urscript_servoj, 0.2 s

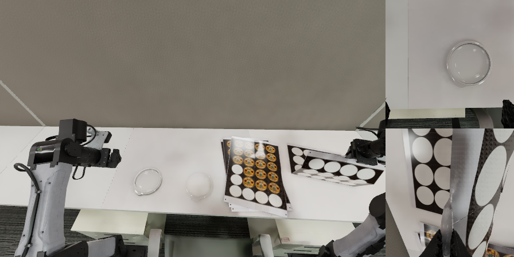R joints -31 108 111 -73 -7 72, 380 -601 227, 35 -8 -93, -91 20 -36, 8. L joints 12 77 100 -85 7 12, 275 440 324, 48 -1 -88, -3 -100 0, 94. Camera -55 75 856, 69 5 -73, 4 -100 -2
servoj([-0.5403, 1.8898, 1.9439, -1.2670, -0.1157, 1.2619]) # right
rq_move(232) # right
servoj([0.2029, 1.3447, 1.7438, -1.4769, 0.1157, 0.2028]) # left
rq_move(0) # left

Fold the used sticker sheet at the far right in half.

servoj([-0.5028, 1.9937, 2.0420, -1.1244, -0.1325, 1.3202]) # right
rq_move(255) # right
